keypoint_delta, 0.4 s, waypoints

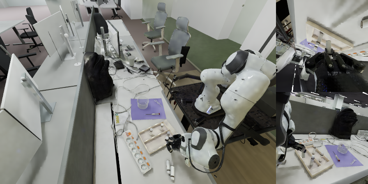R 205 824 396, -37 69 63, -69 25 -68, 22. Camera 931, 0 68 73, 100 1 0

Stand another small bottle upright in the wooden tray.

R481519526485495495508474532
